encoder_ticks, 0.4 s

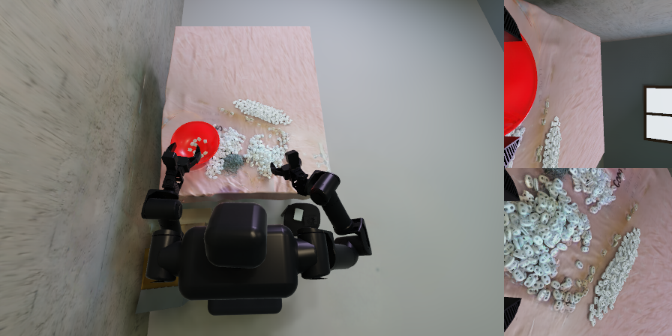R joints -1 -43 0 -138 -76 67 -32, 440 -193 114, 72 28 -63, 37 -93 0, 94. L joints 2 9 11 -157 15 76 -5, 475 236 234, 95 -14 -27, -15 -99 -1, 94. Camera 19 -28 1158, 34 -2 -94, -2 -100 2
2037,1560,2044,475,1183,2812,1680,94,2073,2151,2168,266,2222,2914,1994,94

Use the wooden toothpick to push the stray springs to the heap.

2036,1521,2064,469,1058,2811,1572,94,2073,2151,2168,266,2222,2914,1994,94
